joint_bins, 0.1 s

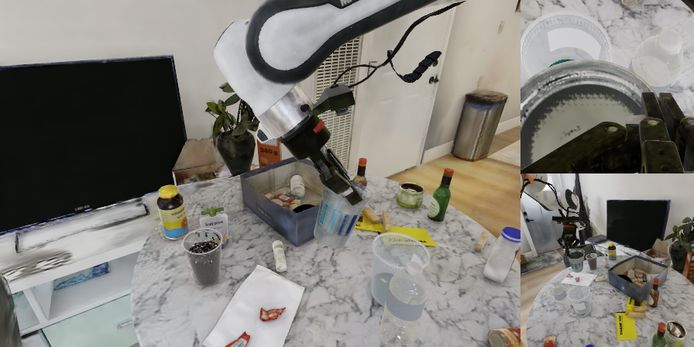R joints 5 33 24 -82 -15 74 -8, 491 173 303, -55 -34 -76, -59 80 7, 6. Camera 267 612 584, 65 -61 -44, -69 -72 -2

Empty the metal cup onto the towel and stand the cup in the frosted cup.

124 126 125 124 135 125 135 0
